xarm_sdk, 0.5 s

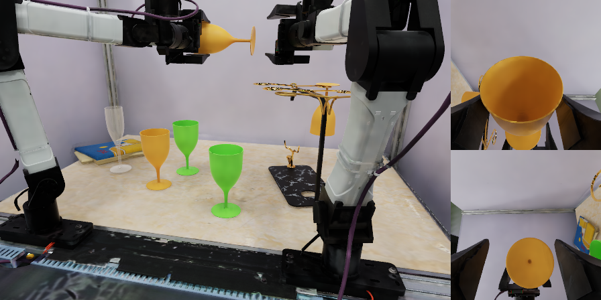R 414 -138 424, 92 39 -2, -2 -1 -100, 86. L 394 52 417, 100 -1 -2, 2 -2 100, 80. Camera -473 -203 403, 92 20 -33, 22 -98 0
right.set_servo_cartesian([414.4, -138.0, 423.8, -91.1, 0.1, -66.8])
right.set_gripper_position(843)
left.set_servo_cartesian([394.3, 51.7, 417.3, 91.1, -1.4, 89.6])
left.set_gripper_position(788)

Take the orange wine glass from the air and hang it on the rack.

right.set_servo_cartesian([414.6, -138.3, 423.8, -91.1, 0.1, -66.9])
right.set_gripper_position(850)
left.set_servo_cartesian([394.9, 51.7, 424.4, 90.2, -0.6, 89.5])
left.set_gripper_position(678)
